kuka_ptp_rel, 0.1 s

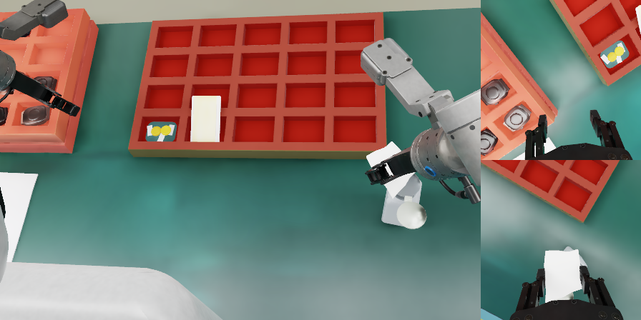R joints 59 88 -79 -126 89 52 -11, 337 -267 179, 31 23 -92, 55 -84 -2, 45. L joints -92 56 112 -94 -104 54 13, 458 267 142, 22 -13 -97, -49 -87 0, 59. Camera 19 -203 874, 41 19 -89, 9 -98 -16

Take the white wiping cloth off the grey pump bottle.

R: PTP_REL {A1 2.94, A2 -3.44, A3 -4.98, A4 2.29, A5 -4.36, A6 -3.11, A7 3.54}
R: GRIP(38.5)
L: GRIP(59.8)
